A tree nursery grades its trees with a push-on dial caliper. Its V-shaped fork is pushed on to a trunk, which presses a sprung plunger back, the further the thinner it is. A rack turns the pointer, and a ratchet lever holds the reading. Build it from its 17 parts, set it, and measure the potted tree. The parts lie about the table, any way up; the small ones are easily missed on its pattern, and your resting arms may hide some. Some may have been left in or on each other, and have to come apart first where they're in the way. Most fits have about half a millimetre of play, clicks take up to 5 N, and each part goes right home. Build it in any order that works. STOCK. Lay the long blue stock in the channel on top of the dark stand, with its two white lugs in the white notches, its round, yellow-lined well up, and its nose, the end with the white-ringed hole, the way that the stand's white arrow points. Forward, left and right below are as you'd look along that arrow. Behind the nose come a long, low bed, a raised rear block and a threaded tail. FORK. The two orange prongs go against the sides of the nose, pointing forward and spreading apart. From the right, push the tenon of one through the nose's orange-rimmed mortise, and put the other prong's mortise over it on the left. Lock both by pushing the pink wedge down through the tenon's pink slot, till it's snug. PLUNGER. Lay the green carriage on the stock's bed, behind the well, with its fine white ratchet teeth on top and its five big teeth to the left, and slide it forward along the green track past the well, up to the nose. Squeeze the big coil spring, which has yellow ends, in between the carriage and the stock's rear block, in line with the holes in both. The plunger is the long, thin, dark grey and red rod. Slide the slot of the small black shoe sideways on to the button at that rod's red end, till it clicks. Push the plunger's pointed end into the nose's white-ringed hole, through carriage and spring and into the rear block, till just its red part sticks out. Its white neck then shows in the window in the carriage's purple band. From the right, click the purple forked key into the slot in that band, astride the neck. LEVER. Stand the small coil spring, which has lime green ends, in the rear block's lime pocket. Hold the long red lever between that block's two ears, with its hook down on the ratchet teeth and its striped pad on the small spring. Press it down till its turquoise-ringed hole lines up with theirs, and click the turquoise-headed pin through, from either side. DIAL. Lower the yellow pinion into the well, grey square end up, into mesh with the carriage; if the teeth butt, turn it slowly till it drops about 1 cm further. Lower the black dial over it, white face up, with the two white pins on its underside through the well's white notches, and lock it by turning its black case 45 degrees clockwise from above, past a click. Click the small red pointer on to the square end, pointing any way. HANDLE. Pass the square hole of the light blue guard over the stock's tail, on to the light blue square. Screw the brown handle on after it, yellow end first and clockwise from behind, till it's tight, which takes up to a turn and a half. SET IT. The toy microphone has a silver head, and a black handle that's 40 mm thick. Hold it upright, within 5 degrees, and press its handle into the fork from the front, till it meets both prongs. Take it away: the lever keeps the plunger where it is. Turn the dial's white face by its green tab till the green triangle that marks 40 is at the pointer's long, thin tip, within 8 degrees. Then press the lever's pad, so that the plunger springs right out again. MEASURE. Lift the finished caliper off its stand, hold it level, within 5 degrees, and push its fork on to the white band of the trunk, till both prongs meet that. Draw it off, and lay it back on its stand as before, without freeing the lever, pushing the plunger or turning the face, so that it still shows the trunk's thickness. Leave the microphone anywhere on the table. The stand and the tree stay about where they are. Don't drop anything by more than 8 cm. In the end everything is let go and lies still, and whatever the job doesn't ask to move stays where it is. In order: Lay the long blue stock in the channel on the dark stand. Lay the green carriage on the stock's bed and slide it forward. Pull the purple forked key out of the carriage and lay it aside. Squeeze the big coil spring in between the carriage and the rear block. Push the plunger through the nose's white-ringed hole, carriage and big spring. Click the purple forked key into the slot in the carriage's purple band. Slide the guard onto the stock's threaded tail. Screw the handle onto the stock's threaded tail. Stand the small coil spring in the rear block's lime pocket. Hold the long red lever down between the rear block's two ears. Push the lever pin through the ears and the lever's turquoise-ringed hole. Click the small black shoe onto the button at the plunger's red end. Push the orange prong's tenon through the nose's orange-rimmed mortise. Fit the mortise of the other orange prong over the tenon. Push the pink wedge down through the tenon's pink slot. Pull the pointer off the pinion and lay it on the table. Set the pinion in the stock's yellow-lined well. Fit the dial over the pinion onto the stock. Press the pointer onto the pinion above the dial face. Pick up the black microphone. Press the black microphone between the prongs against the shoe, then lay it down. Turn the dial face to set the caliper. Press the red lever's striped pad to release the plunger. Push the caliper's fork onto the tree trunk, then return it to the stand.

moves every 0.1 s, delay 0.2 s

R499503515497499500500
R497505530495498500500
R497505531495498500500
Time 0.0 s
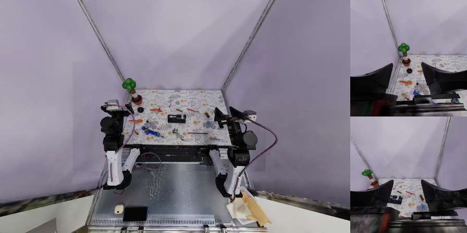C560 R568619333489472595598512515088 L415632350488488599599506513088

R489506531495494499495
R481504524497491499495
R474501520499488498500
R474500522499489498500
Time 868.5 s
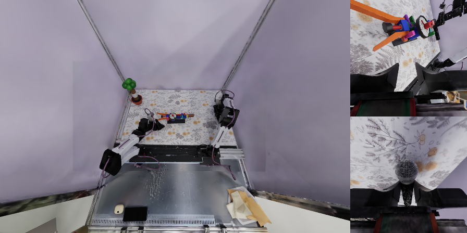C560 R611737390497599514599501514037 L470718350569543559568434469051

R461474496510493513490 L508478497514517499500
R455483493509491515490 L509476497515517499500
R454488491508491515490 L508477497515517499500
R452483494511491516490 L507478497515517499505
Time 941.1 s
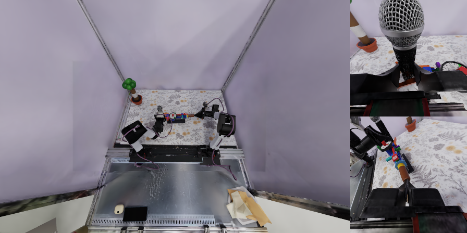C560 R547720380405514527530538587000 L465712381496498600600501504037

L547483496505520488490
L546483496505520488490
L545483496505520488490
L544484497505519488490
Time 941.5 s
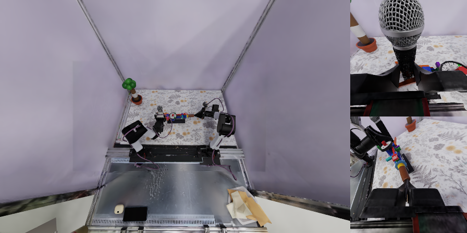C560 R547720380405514527530538587000 L466712381496498600600501504037

L539486497504517490490
L535487498504515491490
L534487498504515491490
L531489498503513492490
L528490498503512493490
L525491498502510494490
L522492498502509495490
L519493498502508495490
L517494498501507496490
L517494498501507496490
L517494498502507496490
L517493498502507496490
L517493498502507496490
L517493498502507496490
L517493498502507496490
L517493498502507496490
L517493498502507496490
L517493499502507496490
L517493498502507496490
L517493498502507496490
L517493499502507496490
L516493499502507496490
L516493499502507496490
L517493498502507496490
L516493498502507496490
L516493499502507496490
L516493499502507496490
L516493499502507496490
L516493499502507496490
L516493499502507496490
L516493499502506496490
L515493499502506496490
L514493499502506496490
L514493499502506496490
L522490498503510494490
L529488498504513492490
L535485498505516490490
L541482497505519488490
L547480497506521486490
L553477497507524485490
L557475497508526484490
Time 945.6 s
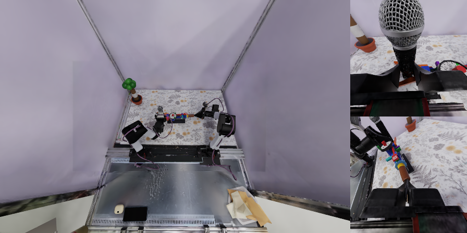C560 R547720380405514527530538587000 L467712380497498600600500503037

L562474497508528482490
L561474497508528482490
L561474496508528483490
L560474496508527483490
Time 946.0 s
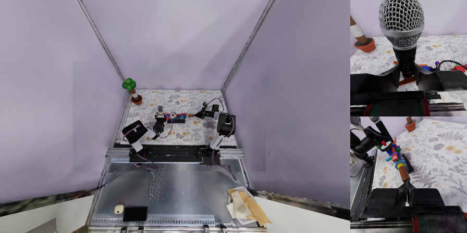C560 R547720380405514527531538587000 L467712381498498600600500502037

L560474495508527483490
L559474495508527483490
L559474495508527483490
L558474496508527484490
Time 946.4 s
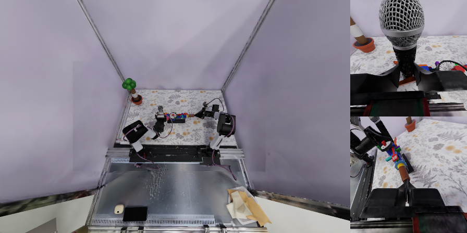C560 R547720380405514528531538587000 L467712381498498600600499502037

L557475496507526484490
L551477496507523486490
L545480497506520488490
L539482497505518489490
L534484497504515491490
L534484497504515491490
L529486497504513492490
L526487497503512493490
L523488498503511494490
L523489497503510494490
L519490498502509495490
L517491498502508496490
L514492498502507497490
L512492498502506497490
